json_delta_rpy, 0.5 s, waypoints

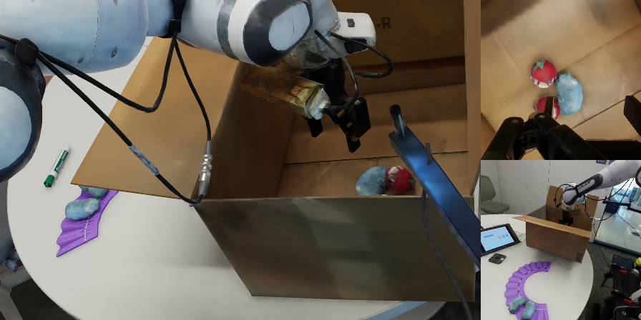R 634 -214 159, -11 5 -99, 44 90 0, 75. Camera -4 -561 871, 56 48 -67, 31 -88 -36

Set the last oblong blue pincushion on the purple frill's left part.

{"arm": {"position": {"x": 16.4, "y": -17.7, "z": -72.1}, "rotation": {"roll": -0.4, "pitch": -1.1, "yaw": 0.3}}}
